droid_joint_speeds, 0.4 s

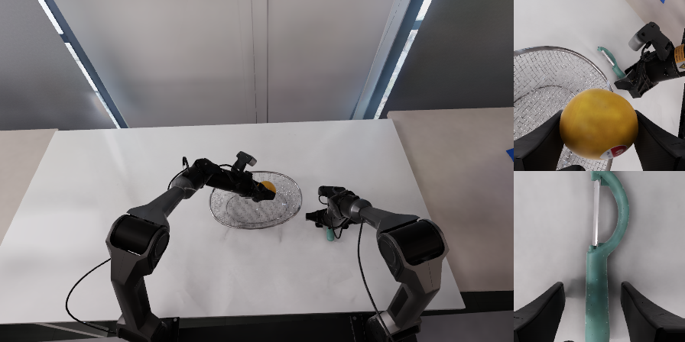R joints 20 104 -51 -7 32 29, 316 -214 17, 18 -4 -98, -10 -99 2, 53. L joints -23 111 -78 -63 53 57, 368 -6 147, 8 -77 -63, -71 -49 51, 60. Camera -86 7 923, 56 1 -83, -1 -100 -2

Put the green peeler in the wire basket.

[0.00, 0.00, 0.00, 0.00, 0.00, 0.00, 0.48, 0.00, 0.00, 0.00, 0.00, 0.00, 0.00, 0.81]
